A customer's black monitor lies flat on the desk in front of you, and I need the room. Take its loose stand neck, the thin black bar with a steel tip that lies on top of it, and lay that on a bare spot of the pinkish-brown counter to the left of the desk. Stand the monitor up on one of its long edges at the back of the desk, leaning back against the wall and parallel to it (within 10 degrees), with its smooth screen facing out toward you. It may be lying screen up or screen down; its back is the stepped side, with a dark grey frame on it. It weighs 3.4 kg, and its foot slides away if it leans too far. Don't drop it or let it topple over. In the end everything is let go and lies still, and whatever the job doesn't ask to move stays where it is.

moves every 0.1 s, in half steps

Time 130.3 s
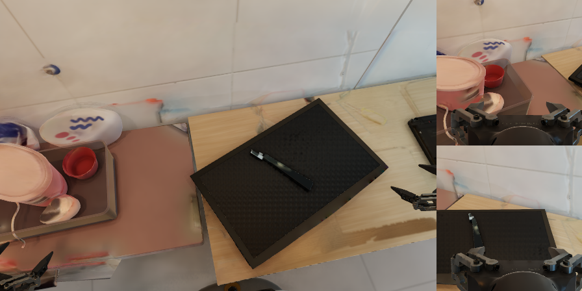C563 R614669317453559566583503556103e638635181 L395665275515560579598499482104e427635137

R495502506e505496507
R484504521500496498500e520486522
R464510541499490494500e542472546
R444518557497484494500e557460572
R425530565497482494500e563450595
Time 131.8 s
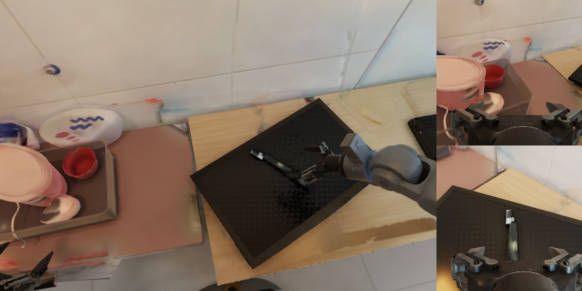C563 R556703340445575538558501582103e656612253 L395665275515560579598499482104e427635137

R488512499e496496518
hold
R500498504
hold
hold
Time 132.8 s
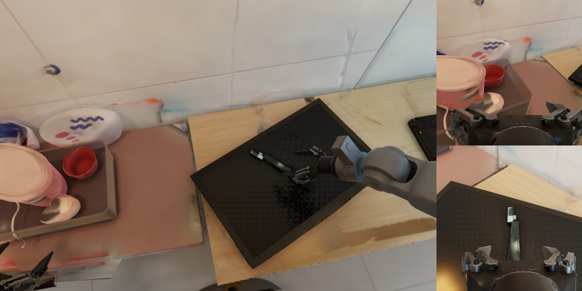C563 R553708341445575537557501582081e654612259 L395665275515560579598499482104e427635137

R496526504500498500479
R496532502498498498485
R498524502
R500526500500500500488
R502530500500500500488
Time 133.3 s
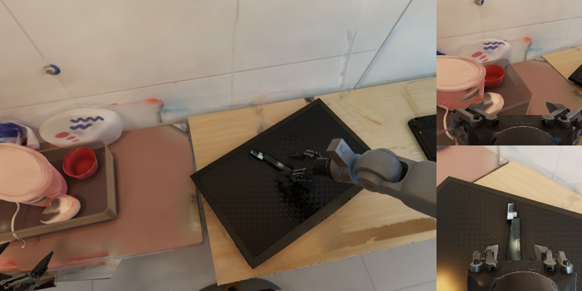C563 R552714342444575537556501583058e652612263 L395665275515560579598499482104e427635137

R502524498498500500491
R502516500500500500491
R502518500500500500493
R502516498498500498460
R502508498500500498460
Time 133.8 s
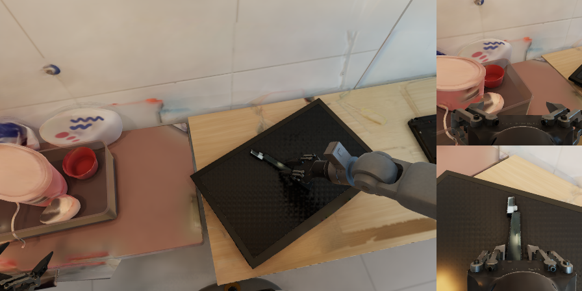C563 R552718342445575536556501583030e651612266 L395665275515560579598499482104e427635137

R500502498500500500464
R502502500500500500479
R500500500500500500479
R502500500500500500479
R502490498
R500478500
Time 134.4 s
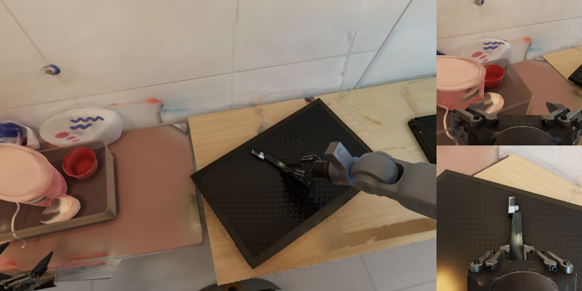C563 R553718342445576536556501583023e652612265 L395665275515560579598499482104e427635137

R498466500
R492460501
R492462501
R492462501
R492460501
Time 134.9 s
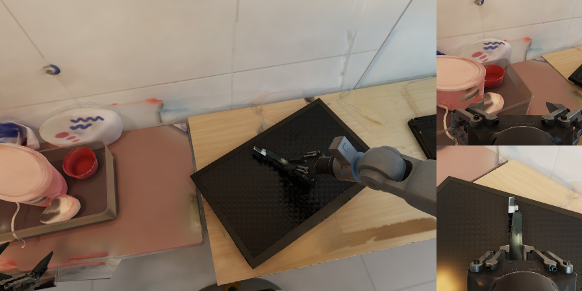C563 R554711342446576536556501583023e653612261 L395665275515560579598499482104e427635137

R492460501
R492462501
R492462501
R492474499
R492484499
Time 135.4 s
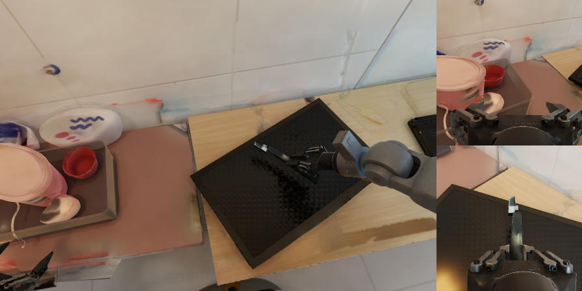C563 R553704342445575536556501583023e654611258 L395665275515560579598499482104e427635137

R494492499
R496492502
R494494501
R496494502
R496494500
R496496500
hold
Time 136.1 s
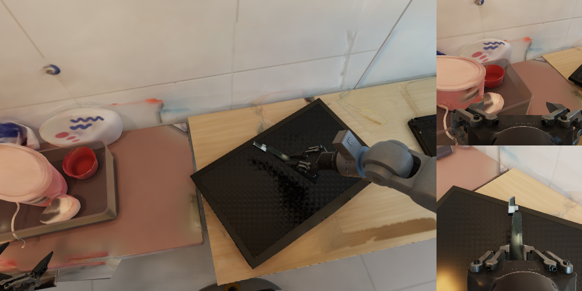C563 R553704342445575536556501583023e654611259 L395665275515560579598499482104e427635137

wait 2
R496500504e497500506
R485502515e491498525
R467506533502500496490e481498552
R449510547507500495490e469500575
R426512553507500495490e455504594
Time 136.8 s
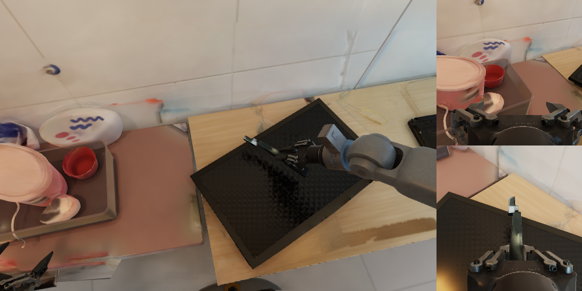C563 R544704349446575538556498583023e648611271 L395665275515560579598499482104e427635137

R406516553506500497490e439510607
R384518553506500497490e424516615
R365522543504500498490e406526617
R344522529504500498490e390534614
R332524514e377542605
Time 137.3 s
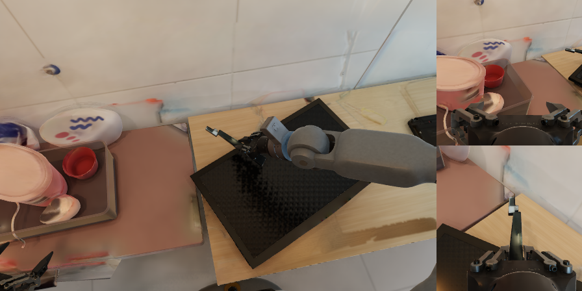C563 R509708359448574542556493583023e626617298 L395665275515560579598499482104e427635137

R322524491500500502490e368548592
R324522473e364552573
R330520455498502504490e364552557
R339518440496502504490e367552541
R356516434494502503490e377548526
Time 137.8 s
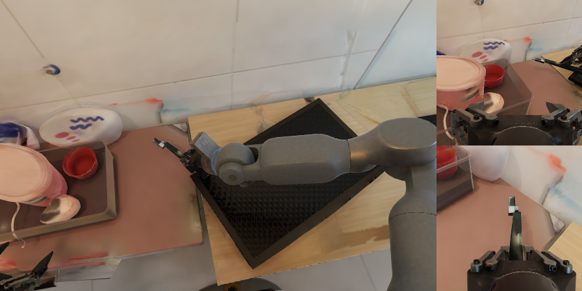C563 R466713347446574540557497582023e593629314 L395665275515560579598499482104e427635137

R376510434492502503490e392542514
R403506442494502501490e411536505
R432504455e436526500
R461504472498500500490e462516498
R485502492e486508499
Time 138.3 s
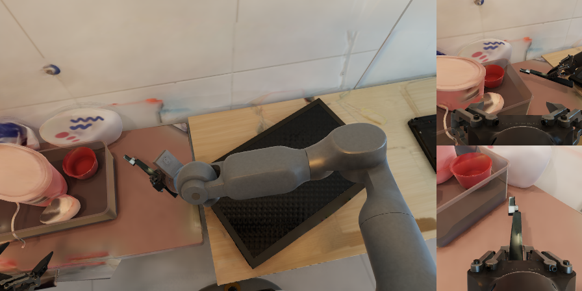C563 R447714335445575537557501582023e574636316 L395665275515560579598499482104e427635137

R499502506
R504504504
R502502504
R502502504
R502502504
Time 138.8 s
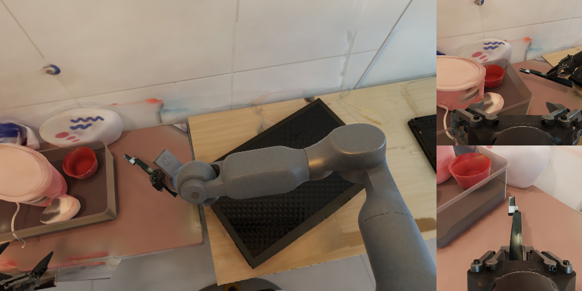C563 R447714335445575537557501582023e574636316 L395665275515560579598499482104e427635137

hold
hold
R500512500 L500500500500500500492
R500524500 L500500500500500500492
R500532498e485476507 L500500500500500500494e495458491
R500532496e479464510 Le495442489
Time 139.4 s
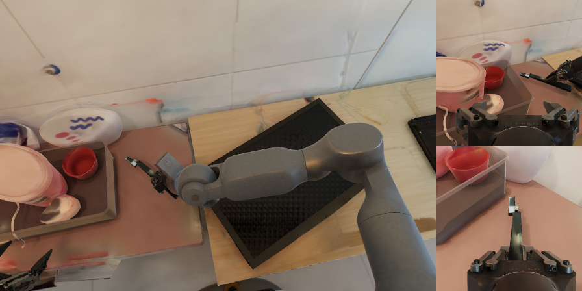C563 R447719335445575537558501582023e573635316 L395665275515560579598499482096e427631136

R500526502 L500504498
R500528502
R500530500e482480504 L500498502500500500492e494448495
R500532498e477474506 L500500500500500500492e493434493
R502528504 L500504498498500500494
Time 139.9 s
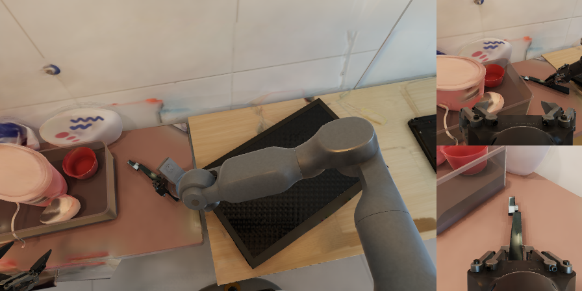C563 R447726335445575537557501582023e569631317 L395666275515560578598499481089e426623135

R500518504
R500514500 L500498502502500500492e496454498
R498512498e484482502 L498498502502500500492e496446498
R500510498498500500538e483480504 L500504498498500500486
R500502502500500500538 L500500500500500500490
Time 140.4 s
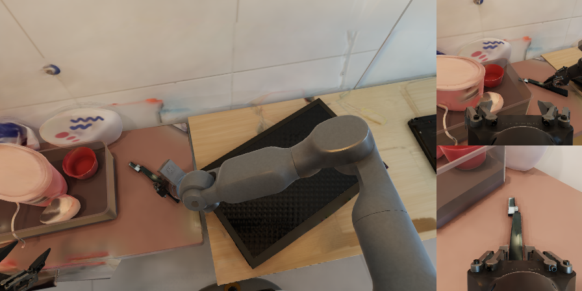C563 R447729335445575537558501582036e566629317 L395666275516560578598499481076e425618135

R500500502500500500533 L498498500500500500494
R502504498500500500514
R502504498
R502504498
R502504498
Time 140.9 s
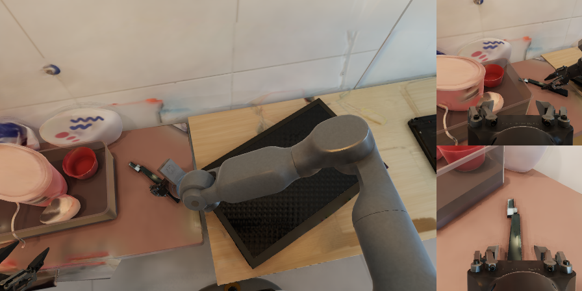C563 R447729336445575538558501582059e567629318 L395665275516560578598499481072e425616135

hold
R502490496 L500500502500500500492
R502478496 L500500500500500500492
R502468498 L500500500500500500494
R500466498e499468506 Le500474500
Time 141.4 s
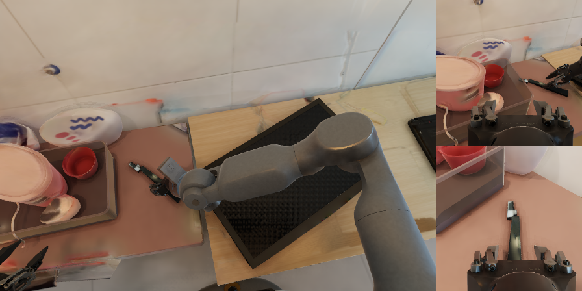C563 R448725335445575537558502581059e568627318 L395665275516560578598499481065e425616135

R502468496e500466504 Le500470500
R502468498
R502472496
R502480500
R500482498 L502500500500500500492
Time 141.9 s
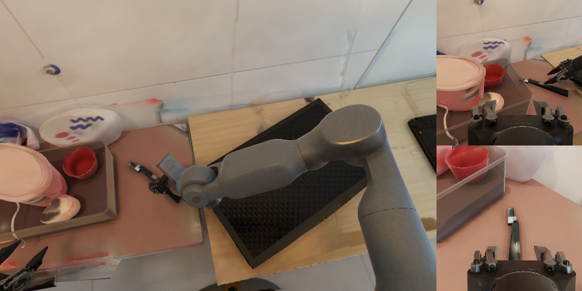C563 R448719335445575537558501582059e568621319 L395665275516560578598499481063e425613135

R502482498 L502500500500500500492
R500478498 L500498500502500500494
R502480498 L502500500
R502482498 Le500490500
R502484500 Le500488500
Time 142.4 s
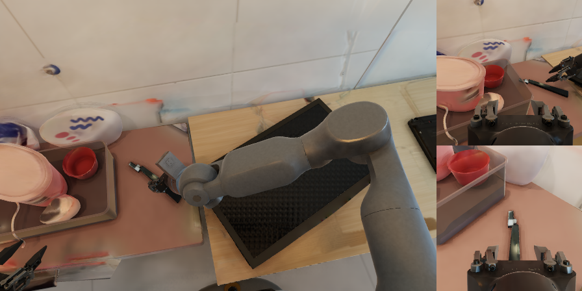C563 R448715334445575537558501582059e569619319 L395666275516560579598499481057e425612135

R500486500
R500486500
R500486498
R502486500
R502488500
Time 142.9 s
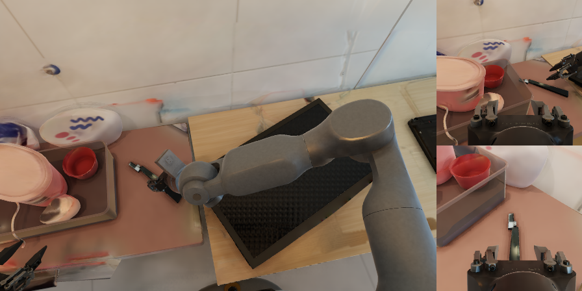C563 R449713334445575537558501582059e570618319 L395665275515560579598499481057e425611135

R502488500
R500488498
R500488498
R502488498
R502486500
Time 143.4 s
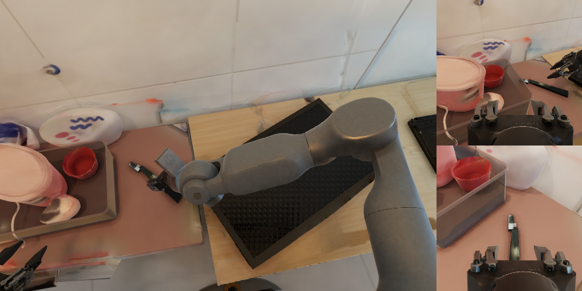C563 R449710334445575537558501582059e571617319 L395665275515560579598499481057e425611135

R502486500
R500490500
R500496500
Re504510500
Re504510500
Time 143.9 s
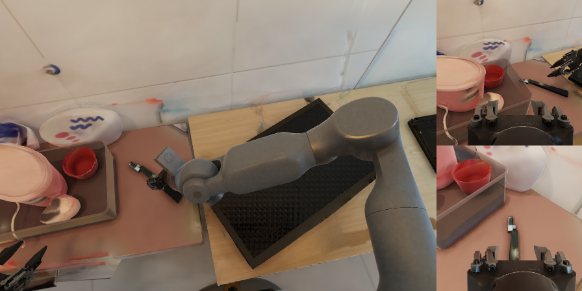C563 R449709334445575538558501582059e571616319 L395665275515560579598499481057e425611135

hold
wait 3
R500498500e500500500
R495494506502496500500e500492500
R493490513506492503500e502484500
R490484523510488505500e502474500
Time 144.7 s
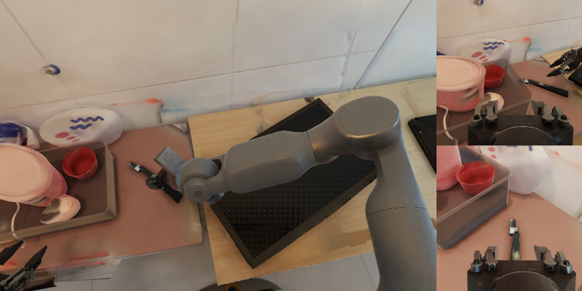C563 R447707335443573537554500584059e572614319 L395665275515560579598499481057e425611135

R489480529510486505500e504466500
R491474533512482505500e504458500
R490468537516478506500e504452498
R496468538518476502500e504446496
R503468534518472500500e505442494
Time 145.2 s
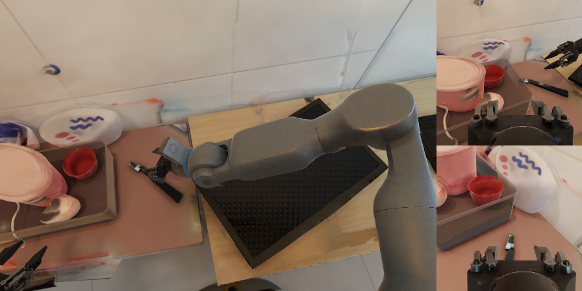C563 R445701341433567532535491593059e573603319 L395665275515560579598499481057e425611135

R511468533516468498500e507436491
R523472534517464494500e509432489
R535472534519462490500e510430485
R553478531517462486500e510428481
R572482529516462479500e512428477
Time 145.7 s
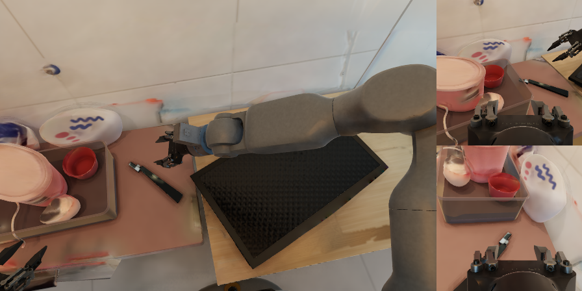C563 R454696346430570516499477597059e575587315 L395665275515560579598499481057e425611135

R591486533515462473500e513428473
R611486535513464469500e513428471
R631484541511466465500e513428467
R651482541510468461500e513432465
R666476544508474457500e514434461
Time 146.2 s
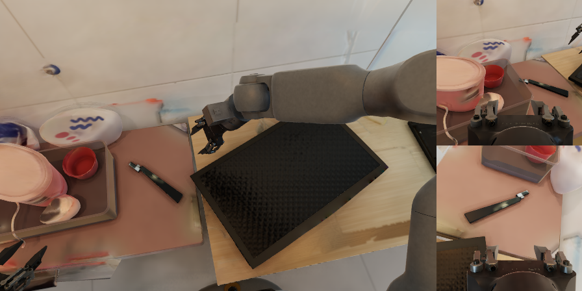C563 R487693352452588502460476588059e578570307 L395665275515560579598499481057e425611135

R681468544507478452500e514438459
R687456542505482452500e514442459
R691444539503486452500e516446459
R692436535501490454500e514450459
R684428528500496456500e512456459
